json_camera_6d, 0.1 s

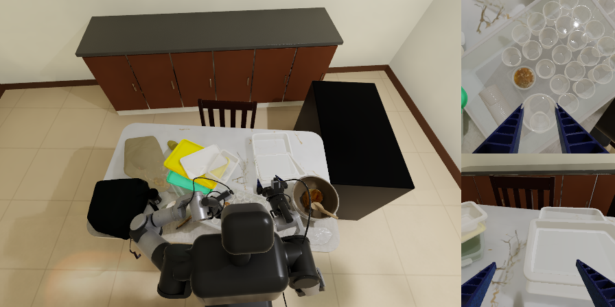R 206 138 1270, -23 -68 70, 97 -18 14, 103. L -41 292 1203, 39 23 89, 56 71 -43, 41. Camera 1330, 0 -52 -85
{"right": {"position": [0.206, 0.138, 1.270], "rotation": [-0.036, -0.713, -0.700, 0.974, -0.183, 0.136], "gripper": 0.103}, "left": {"position": [-0.041, 0.292, 1.203], "rotation": [0.730, -0.667, -0.147, 0.561, 0.709, -0.427], "gripper": 0.041}}

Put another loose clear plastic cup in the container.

{"right": {"position": [0.206, 0.138, 1.270], "rotation": [-0.036, -0.713, -0.700, 0.974, -0.183, 0.136], "gripper": 0.103}, "left": {"position": [-0.041, 0.301, 1.216], "rotation": [0.730, -0.668, -0.143, 0.563, 0.707, -0.428], "gripper": 0.038}}
